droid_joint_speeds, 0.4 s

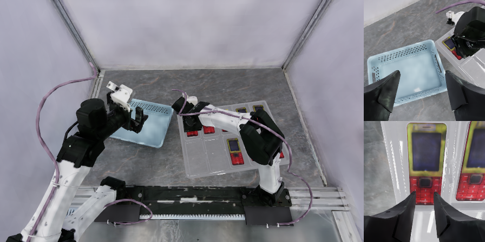R joints 49 117 85 -38 18 38, 312 -2 46, 45 3 -89, 12 -99 2, 29. L joints -18 44 55 -32 10 10, 255 207 289, 82 -44 -36, -49 -87 -8, 80. Camera -111 18 857, 50 3 -87, 1 -100 -3

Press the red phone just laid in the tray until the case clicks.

[0.00, 0.08, -0.11, 0.19, -0.01, 0.00, 0.68, 0.00, 0.00, 0.00, 0.00, 0.00, 0.00, 0.09]
